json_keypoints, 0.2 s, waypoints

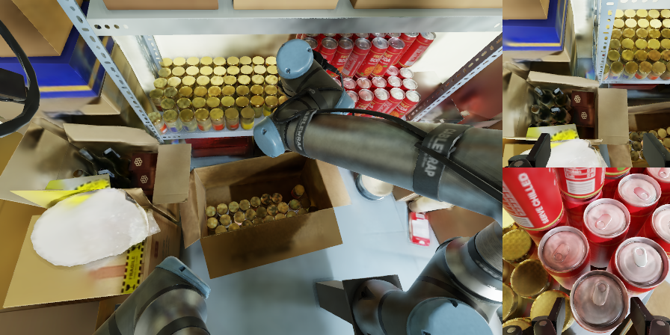R 643 -179 467, 40 -36 -85, -67 -74 0, 66. L 374 367 794, 49 2 -87, 2 -100 -1, 87. Camera 148 58 1026, 41 -8 -91, -9 -100 4
{"right": {"points": [595.4, -136.5, 568.6, 671.7, -147.4, 467.1, 614.1, -211.2, 467.0]}, "left": {"points": [315.1, 364.6, 897.9, 375.3, 313.0, 793.1, 373.3, 420.2, 793.9]}}

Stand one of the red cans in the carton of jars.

{"right": {"points": [595.0, -136.7, 562.3, 671.5, -147.4, 460.7, 613.6, -211.5, 460.7]}}
